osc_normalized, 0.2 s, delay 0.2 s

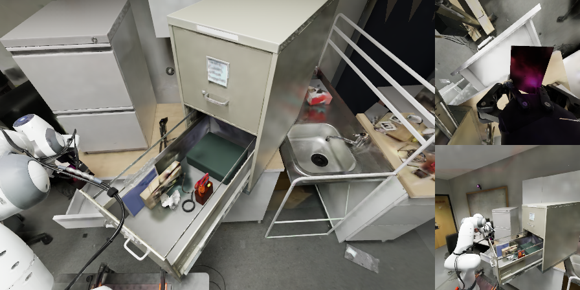R 587 294 179, 11 -9 -99, 51 86 -2, 48. Camera 8 -340 1006, 66 1 -75, 0 -100 0

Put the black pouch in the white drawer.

[-0.025, 0.083, -0.139, -0.003, 0.002, 0.007, 0.79]
